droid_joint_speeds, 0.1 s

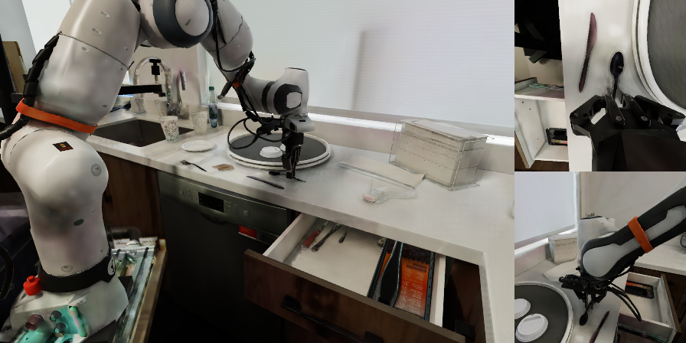R joints 42 31 -2 -100 0 131 72, 511 427 21, -1 0 -100, 54 84 0, 22. Camera 287 -493 432, 11 91 -39, 99 -12 0

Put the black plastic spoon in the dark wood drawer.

[0.00, 0.02, 0.00, -0.01, 0.00, 0.03, 0.00, 0.75]
